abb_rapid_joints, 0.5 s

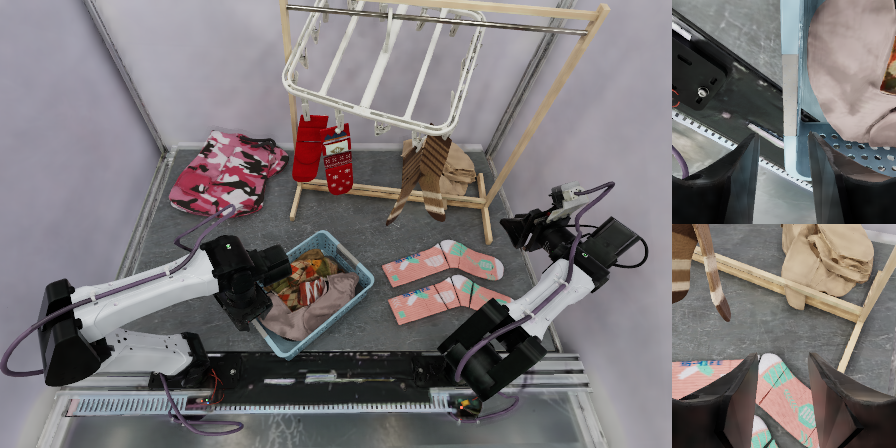R joints -55 61 51 -27 -71 -34, 268 -415 254, 92 34 -19, 34 -94 -2, 35. L joints -58 68 57 -82 -12 -99, 85 165 128, 13 16 -98, 65 -76 -4, 33. Camera -193 1 891, 57 -2 -82, -1 -100 2
T_ROB_R: MoveAbsJ [-55.5,61.0,50.9,-26.7,-71.3,-34.3], vmax, fine, tool0;
T_ROB_R: g_MoveTo 35.3;
T_ROB_L: MoveAbsJ [-58.4,68.0,56.6,-82.2,-11.8,-99.4], vmax, fine, tool0;
T_ROB_L: g_MoveTo 33.3;

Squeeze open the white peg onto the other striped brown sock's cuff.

T_ROB_R: g_MoveTo 36.2;
T_ROB_L: MoveAbsJ [-58.6,68.3,46.1,-69.7,-12.0,-99.6], vmax, fine, tool0;
T_ROB_L: g_MoveTo 32.7;
